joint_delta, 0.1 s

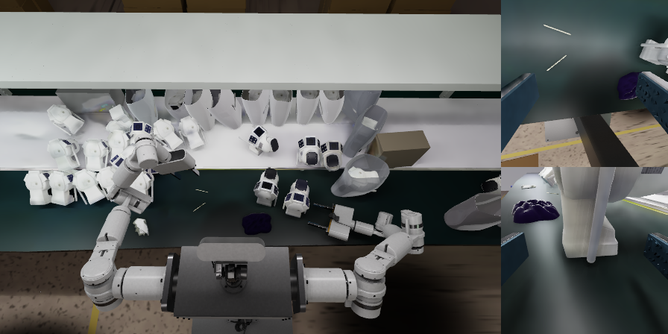R joints -47 42 -10 -46 18 -73 35, 378 -353 47, 34 93 -16, 94 -34 0, 93. L joints -152 -84 130 -102 -62 120 -75, 456 227 310, 9 -27 -96, 8 -96 28, 76. Camera -108 -45 1406, 48 0 -88, 1 -100 0

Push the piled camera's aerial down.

R497500501507500492501501
